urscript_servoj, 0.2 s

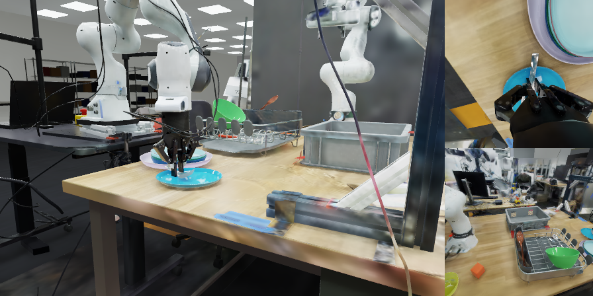R joints -14 47 -9 -110 18 156 -18, 547 -247 19, 0 0 -100, 33 95 0, 16. Camera 1098 -900 237, -52 84 -18, 85 53 0
servoj([-0.2523, 0.8242, -0.1500, -1.9150, 0.3057, 2.7182, -0.3163])
rq_move(208)

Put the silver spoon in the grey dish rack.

servoj([-0.2403, 0.8026, -0.1616, -1.9256, 0.3005, 2.7001, -0.3084])
rq_move(255)
